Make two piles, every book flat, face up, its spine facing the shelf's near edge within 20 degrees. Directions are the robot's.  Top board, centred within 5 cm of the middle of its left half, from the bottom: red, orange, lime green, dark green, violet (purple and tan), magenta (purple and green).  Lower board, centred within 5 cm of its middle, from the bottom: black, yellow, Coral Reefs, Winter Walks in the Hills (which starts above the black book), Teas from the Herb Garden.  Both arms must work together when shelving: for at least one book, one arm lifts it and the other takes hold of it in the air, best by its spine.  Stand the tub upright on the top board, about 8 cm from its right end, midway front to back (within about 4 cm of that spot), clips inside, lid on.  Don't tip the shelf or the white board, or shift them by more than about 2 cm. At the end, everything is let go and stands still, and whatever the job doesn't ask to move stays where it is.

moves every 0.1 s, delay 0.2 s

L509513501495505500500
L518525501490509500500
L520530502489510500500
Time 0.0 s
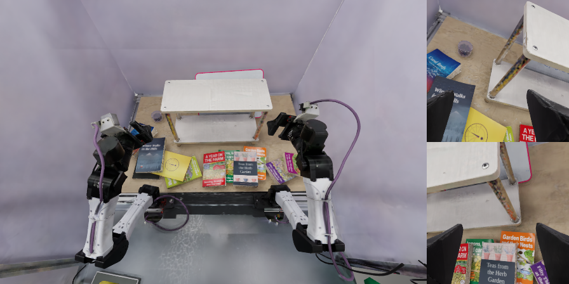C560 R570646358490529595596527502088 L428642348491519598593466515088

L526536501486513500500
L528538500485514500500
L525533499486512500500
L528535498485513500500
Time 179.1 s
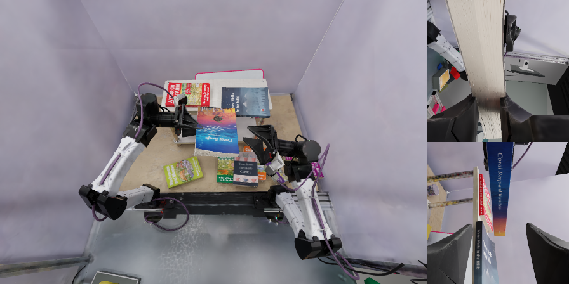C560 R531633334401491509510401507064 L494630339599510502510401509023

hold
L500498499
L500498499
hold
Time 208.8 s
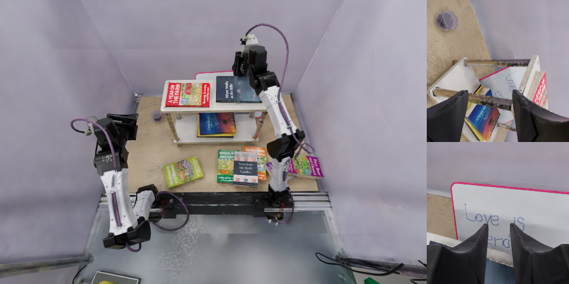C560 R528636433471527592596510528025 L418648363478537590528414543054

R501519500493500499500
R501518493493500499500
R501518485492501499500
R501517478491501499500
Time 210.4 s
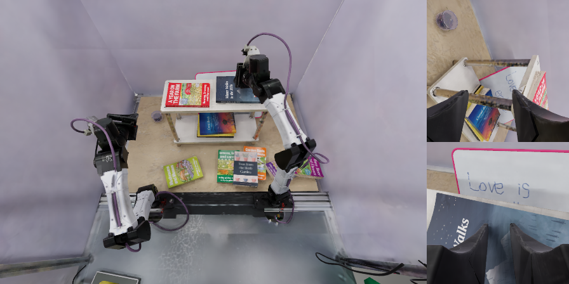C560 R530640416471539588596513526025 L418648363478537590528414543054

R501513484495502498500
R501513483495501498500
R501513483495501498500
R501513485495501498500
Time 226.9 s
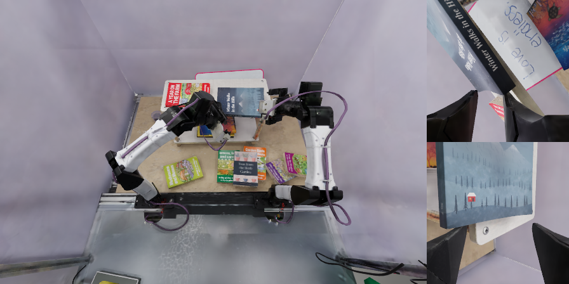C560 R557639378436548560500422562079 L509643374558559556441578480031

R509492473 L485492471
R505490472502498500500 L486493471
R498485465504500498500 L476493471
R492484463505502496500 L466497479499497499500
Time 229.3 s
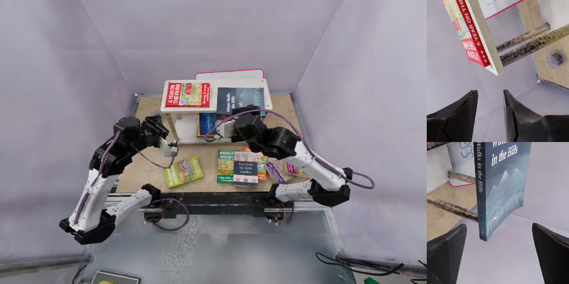C560 R535637360487540591497408540079 L447641356540547579468588464031

R509489502509513503500 L471503509501483489500
R513486502507510504500 L462503512501478488500
R510488501506507504500 L458503511502475487500
R507490501505506503500 L460501510503477486500
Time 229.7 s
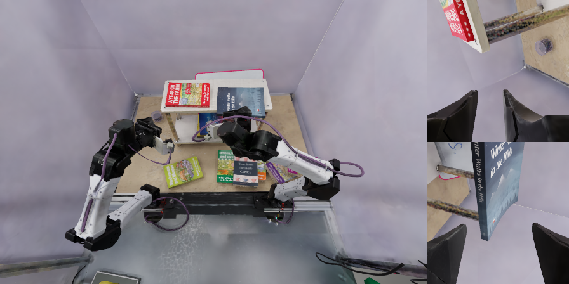C560 R532638360496533594498406533079 L436644357526545585482589458031

R506491501504504503500 L460501509504477486500
R504493501503503502500 L458501508505476486500
R502495500 L459500507505477487500
R501496500 L462500506506478487500
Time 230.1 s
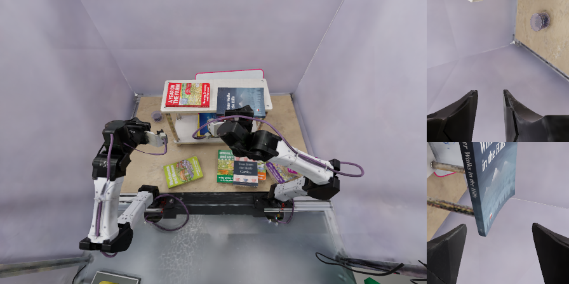C560 R533636360500530595501405530079 L422645358507542590502591458031

R500498500 L465500505506480488500
L472501505505484490500
L482499505504490493500
L485498505504491494500
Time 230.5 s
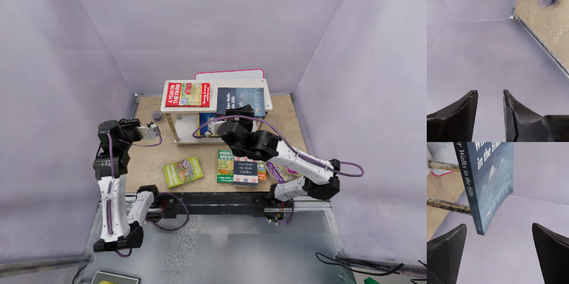C560 R534635360501529596502404529079 L412646358492540592518591462031

L486499505503492494500
L484501505503492494500
L483502505502492495500
L486503506502493495500
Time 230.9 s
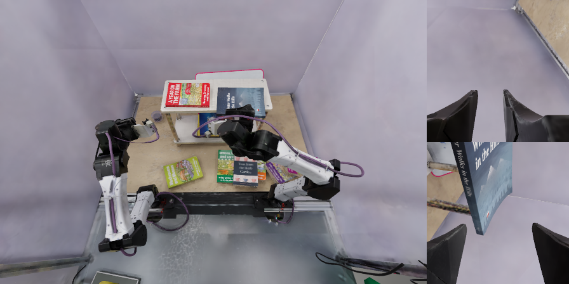C560 R534635360501529596502404529079 L408646358486537592525591467031

L489503507502494496500
L489503507501494496500
L487503506501494496500
L488502506501495496500
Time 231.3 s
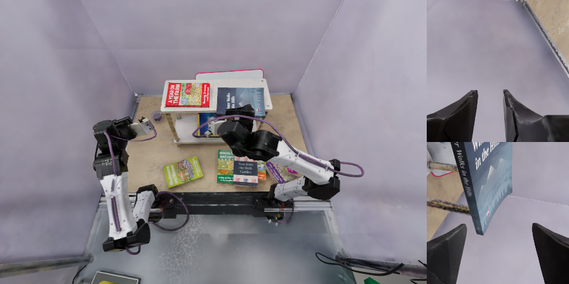C560 R534635360501529596502404529079 L405646358481537591530590470031

L491501506501496497500
L495500506502498498500
L497500506
L497500506
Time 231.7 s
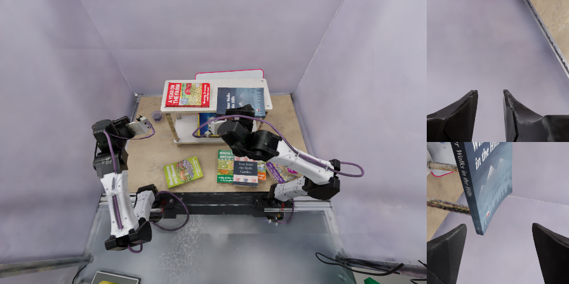C560 R534635360501529596502404529079 L402647358478537590533590471031

L497500505
L497500505
L498501504
L499501503
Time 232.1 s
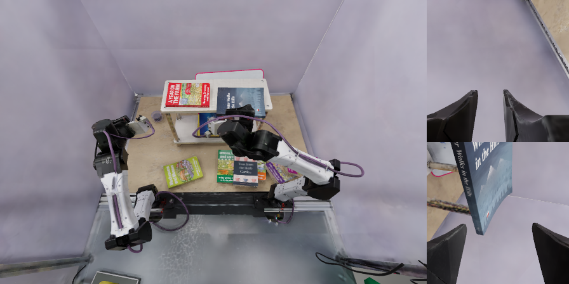C560 R534635360501529596502404529079 L402646358478536590533590472031

hold
hold
hold
hold
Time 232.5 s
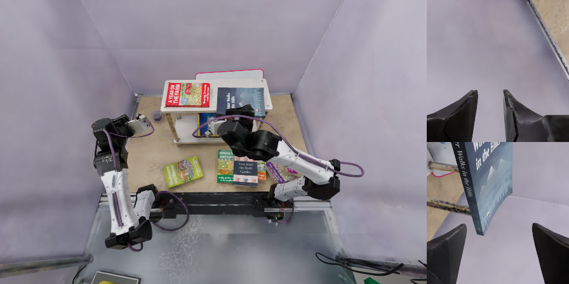C560 R534635360500529596502404529079 L401647359478536590534590472031

R501509504
R501517509
R502526513
R501530514
R498521511
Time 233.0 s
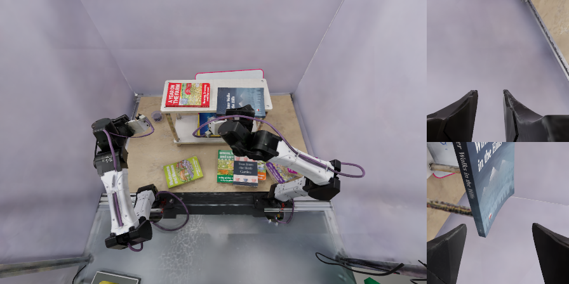C560 R535638362501529596503404529079 L401647360478536591534590472031

R496512506
R496504512
R498503518502498500500
R500504525
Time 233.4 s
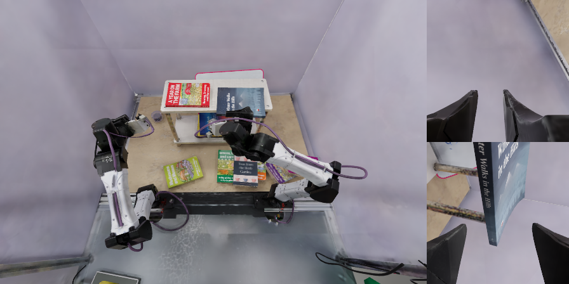C560 R534643364501529596503404529079 L401647360478536591534590472031

R499505527502498498500
R496504527502498498500
R494505525502497498500
R492507521501497498500
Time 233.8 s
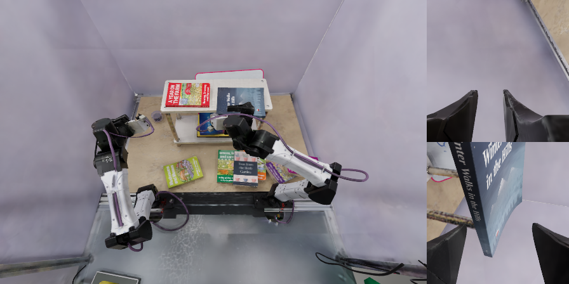C560 R536642371501528596505404528079 L401647359478536591534590472031

R492509515500497497500
R492509509500497497500
R493501504503498496485
R494494501506499496485
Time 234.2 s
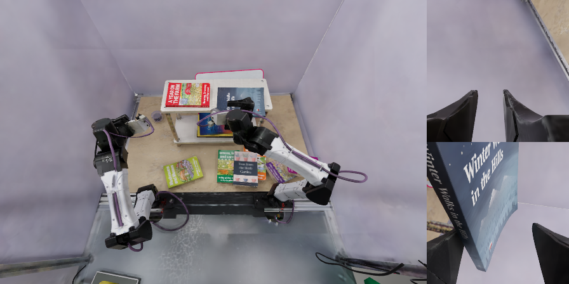C560 R536641376500526597504404526079 L401647359478536591534590472031

R495493501506499497472
R498493501505500498483
R500494500504501499472
R501495500503501499483
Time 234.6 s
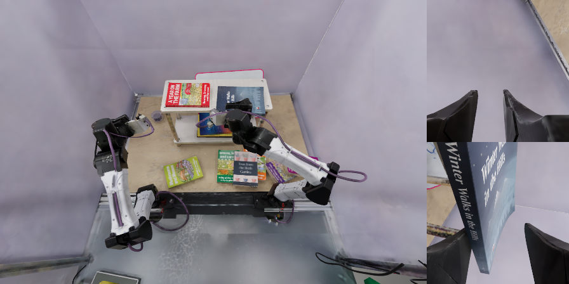C560 R535641376499524597501403524054 L401647359478536591534590472031

R501495499503502500472
R501495499503502500483
R501494499503502500472
R501494499503502500483
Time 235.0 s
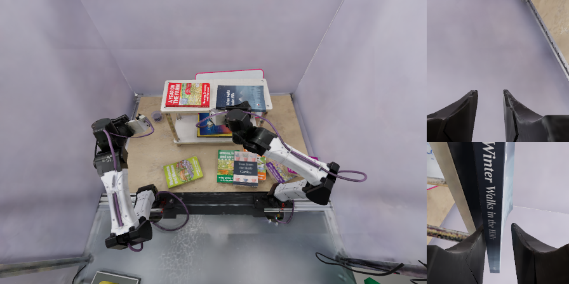C560 R535640377499523597500403523017 L401647359478536591534590472031

R501493499503502500486
R501494499503502500486
R501494499503502500486
R501494499503502500490
R501494499
R501494500
R501494500
